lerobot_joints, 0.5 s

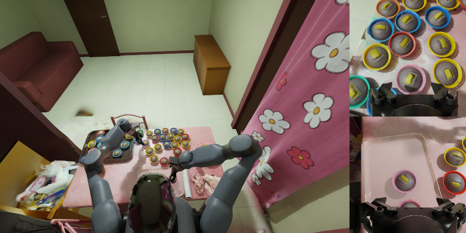R joints 64 55 -113 124 91 -23 -5, 335 -24 116, 7 41 -91, 99 -16 0, 103. L joints -23 -59 64 -44 -29 25 68, 671 205 70, 10 -33 -94, -95 -30 0, 83. Camera -81 -64 1206, 67 -2 -74, -5 -100 -2
{"right_j1.pos": 63.9, "right_j2.pos": 55.3, "right_j3.pos": -112.7, "right_j4.pos": 124.3, "right_j5.pos": 90.5, "right_j6.pos": -23.4, "right_j7.pos": -4.7, "right_grip.pos": 99, "left_j1.pos": -22.9, "left_j2.pos": -59.1, "left_j3.pos": 63.6, "left_j4.pos": -44.5, "left_j5.pos": -28.5, "left_j6.pos": 25.1, "left_j7.pos": 67.6, "left_grip.pos": 80}

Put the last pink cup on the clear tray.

{"right_j1.pos": 63.9, "right_j2.pos": 55.4, "right_j3.pos": -112.7, "right_j4.pos": 124.3, "right_j5.pos": 90.5, "right_j6.pos": -23.3, "right_j7.pos": -4.7, "right_grip.pos": 100, "left_j1.pos": -19.4, "left_j2.pos": -62.9, "left_j3.pos": 63.6, "left_j4.pos": -39.6, "left_j5.pos": -28.8, "left_j6.pos": 23.0, "left_j7.pos": 64.9, "left_grip.pos": 75}
